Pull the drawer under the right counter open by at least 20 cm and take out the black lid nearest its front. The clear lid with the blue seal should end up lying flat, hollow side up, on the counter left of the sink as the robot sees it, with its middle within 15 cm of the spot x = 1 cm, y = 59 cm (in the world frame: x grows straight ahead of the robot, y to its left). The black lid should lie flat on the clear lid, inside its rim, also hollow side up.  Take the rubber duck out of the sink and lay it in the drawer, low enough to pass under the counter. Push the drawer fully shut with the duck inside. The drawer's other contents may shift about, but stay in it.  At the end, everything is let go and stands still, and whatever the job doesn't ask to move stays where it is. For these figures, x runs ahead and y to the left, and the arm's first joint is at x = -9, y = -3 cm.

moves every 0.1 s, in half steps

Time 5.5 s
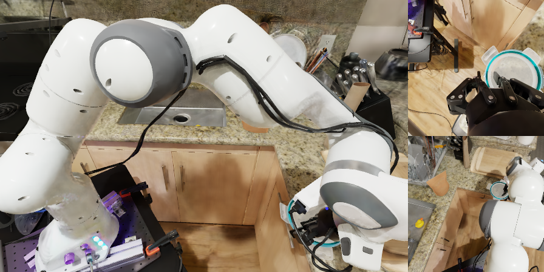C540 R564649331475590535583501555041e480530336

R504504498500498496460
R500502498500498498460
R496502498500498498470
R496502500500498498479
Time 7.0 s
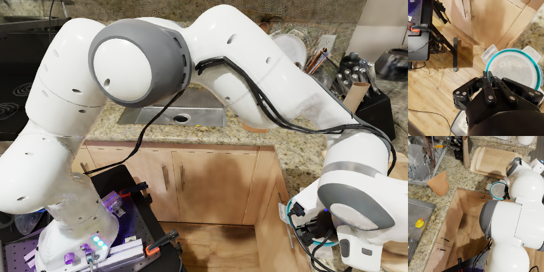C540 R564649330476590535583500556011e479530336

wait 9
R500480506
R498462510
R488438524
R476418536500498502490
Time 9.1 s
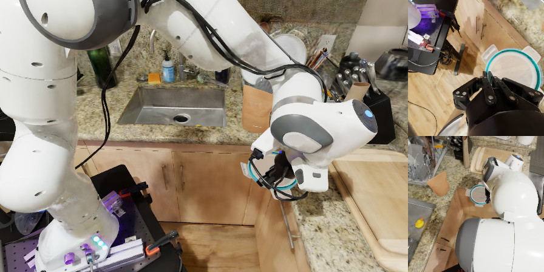C540 R539634363467590529564499576011e458512344

R370484612496470498490
R372484608496470498490
R372486604494470498490
R372488600494470498490
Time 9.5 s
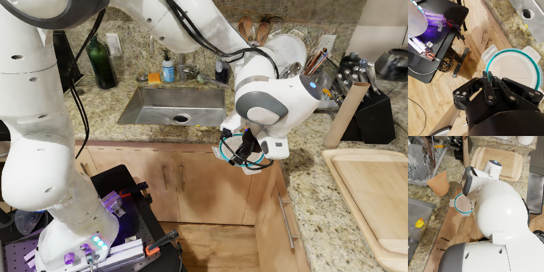C540 R519632383462589523549498587011e447506347

R370490596494470498490
R370492592494470496490
R368492588494472496490
R368494584494472496490
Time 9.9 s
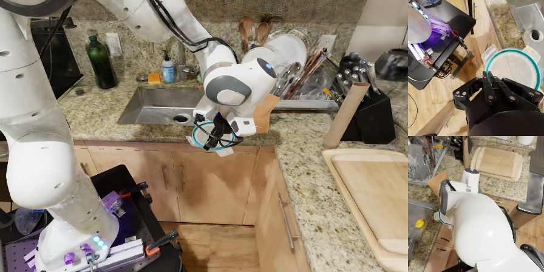C540 R497632400458589515531498595011e437503348

R366494580494472496490
R366496578496470496490
R362498576496470496490
R360500576498472496490
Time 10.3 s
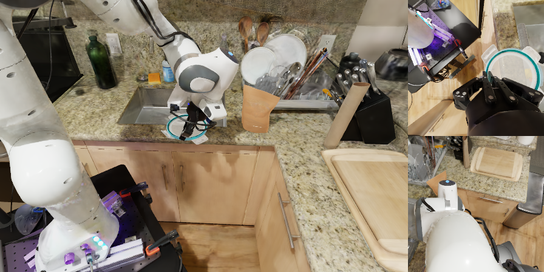C540 R475633413457590505511500599011e429501348

R356500574498474496490
R354502572500474498490
R352502568500474498490
R350504566500474498490
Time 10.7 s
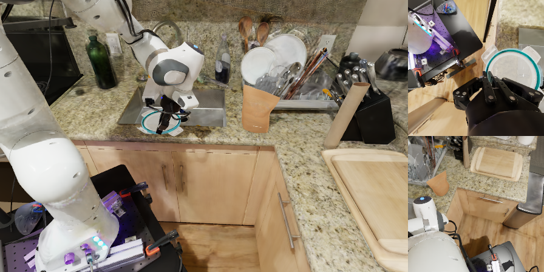C540 R451634423457590497492500600011e423500349

R350506564500474500490
R346506562500474500490
R346506562500474500490
R344508564500474500490
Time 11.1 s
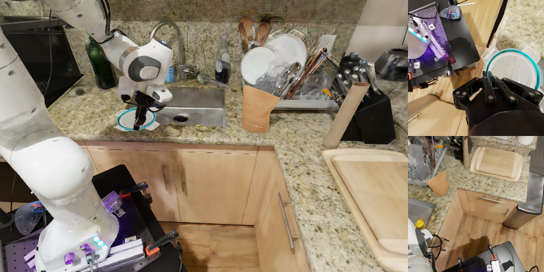C540 R426635431460591490474500597011e418500351

R342512566498474500490
R340514570498474502490
R344514576498476504490
R348514580498476506490
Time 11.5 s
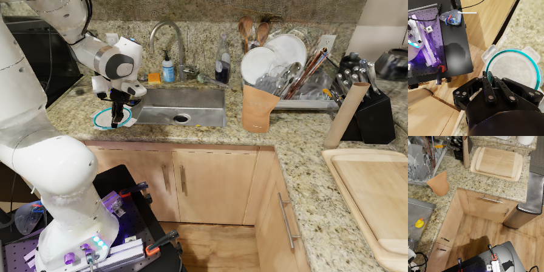C540 R401637436464592483457500590011e415501356

R366520576496480506490
R382528572496484504490
R410546562496490504490
R428560556496496504490
